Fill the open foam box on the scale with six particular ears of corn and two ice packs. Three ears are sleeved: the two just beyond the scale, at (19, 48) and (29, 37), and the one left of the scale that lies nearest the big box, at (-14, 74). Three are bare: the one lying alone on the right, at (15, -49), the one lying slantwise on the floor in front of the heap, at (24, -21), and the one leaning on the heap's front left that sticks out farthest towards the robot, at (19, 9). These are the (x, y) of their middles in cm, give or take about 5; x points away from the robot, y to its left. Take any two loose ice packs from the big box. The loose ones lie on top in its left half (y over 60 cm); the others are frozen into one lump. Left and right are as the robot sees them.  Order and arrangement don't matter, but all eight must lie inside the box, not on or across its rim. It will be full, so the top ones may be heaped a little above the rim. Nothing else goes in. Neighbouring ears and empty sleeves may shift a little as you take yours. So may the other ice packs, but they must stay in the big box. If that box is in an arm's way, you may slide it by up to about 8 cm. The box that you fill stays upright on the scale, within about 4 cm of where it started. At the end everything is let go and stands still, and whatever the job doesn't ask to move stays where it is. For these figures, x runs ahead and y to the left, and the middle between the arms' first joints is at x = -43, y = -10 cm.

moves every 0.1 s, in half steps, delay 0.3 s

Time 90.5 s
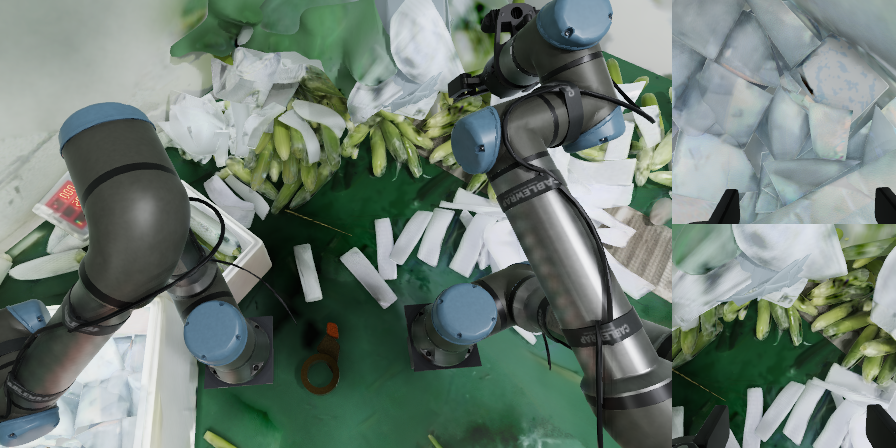C562 R572649403495587548600500509088 L330725267480596482431473432087

hold
hold
hold
hold
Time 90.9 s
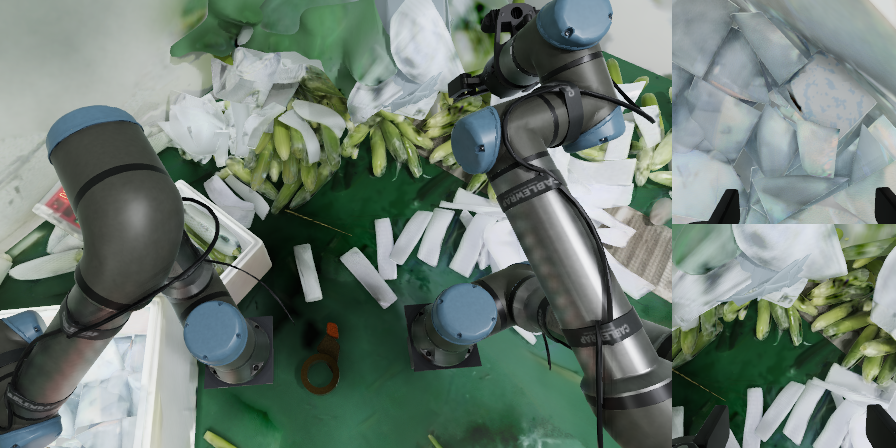C562 R572649403495587548600500509088 L331725260480596481431472433087

L494506499
L483524492497500503500
L469548484495502505500
L460572480492502508500
L458586480489502510500
L461592484489502512500
L470588489489502510500
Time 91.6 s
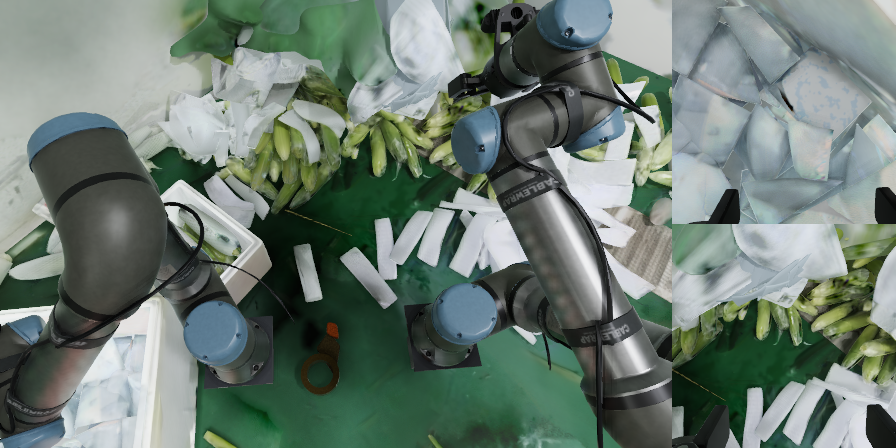C562 R572649403495587548600500509088 L328730257478595479432469434087

L477578494492502508500
L486562499492502506500
L492540500495502505500
L498520501
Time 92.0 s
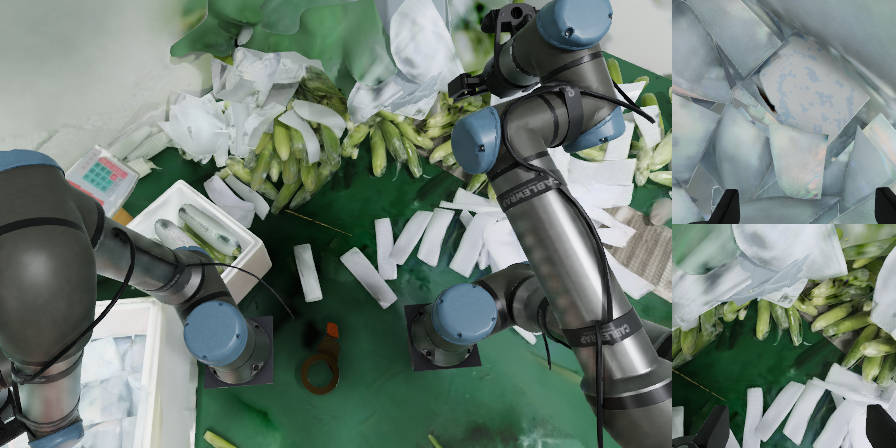C562 R572649403495587548600500509088 L321745254471592473433460437087

L500506502
hold
hold
hold
